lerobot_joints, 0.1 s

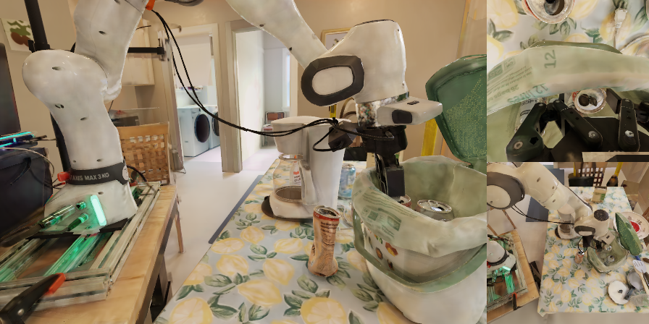R joints -2 32 -15 -111 20 153 -4, 643 -188 160, 20 -2 -98, 44 90 7, 69. Camera 285 -620 384, 11 96 -25, 99 -13 -5
{"j1.pos": -1.5, "j2.pos": 32.1, "j3.pos": -15.4, "j4.pos": -110.9, "j5.pos": 20.4, "j6.pos": 152.8, "j7.pos": -3.6, "grip.pos": 79}

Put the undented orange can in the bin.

{"j1.pos": -0.7, "j2.pos": 29.3, "j3.pos": -16.6, "j4.pos": -111.8, "j5.pos": 19.0, "j6.pos": 150.7, "j7.pos": -2.7, "grip.pos": 78}
